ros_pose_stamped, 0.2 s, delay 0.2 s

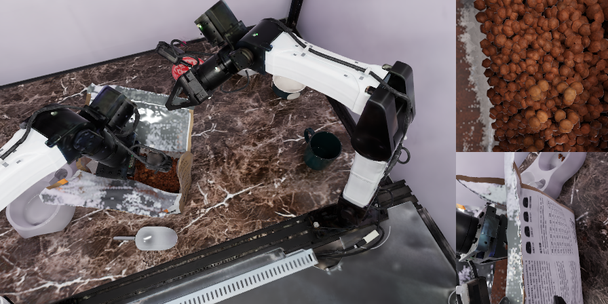R 321 -47 260, -4 85 -52, 65 -38 -66, 31. L 258 81 159, 13 -19 -97, -87 45 -20, 28. Camera -72 -34 790, 41 -15 -90, -32 -95 1
right_pose: {position: {x: 0.3214, y: -0.0468, z: 0.2599}, orientation: {x: -0.815, y: -0.310, z: -0.155, w: 0.465}}
right_gripper: {position: 0.0310}
left_pose: {position: {x: 0.2578, y: 0.0809, z: 0.1586}, orientation: {x: -0.510, y: 0.853, z: -0.113, w: 0.007}}
left_gripper: {position: 0.0281}

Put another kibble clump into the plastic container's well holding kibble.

right_pose: {position: {x: 0.3198, y: -0.0453, z: 0.2603}, orientation: {x: -0.813, y: -0.314, z: -0.155, w: 0.465}}
left_pose: {position: {x: 0.2626, y: 0.0812, z: 0.1411}, orientation: {x: -0.515, y: 0.851, z: -0.105, w: 0.010}}
left_gripper: {position: 0.0283}
